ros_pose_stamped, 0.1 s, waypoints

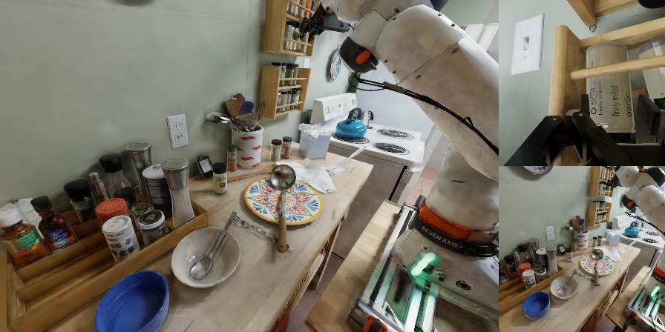R 729 -442 562, 75 -29 -59, 37 93 0, 52. Camera 88 565 407, 63 -63 -46, -69 -72 4
pose: {position: {x: 0.7287, y: -0.4416, z: 0.5617}, orientation: {x: 0.166, y: 0.876, z: -0.084, w: 0.444}}
gripper: {position: 0.0523}

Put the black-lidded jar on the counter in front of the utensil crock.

pose: {position: {x: 0.7280, y: -0.4421, z: 0.5624}, orientation: {x: 0.165, y: 0.875, z: -0.084, w: 0.448}}
gripper: {position: 0.0126}
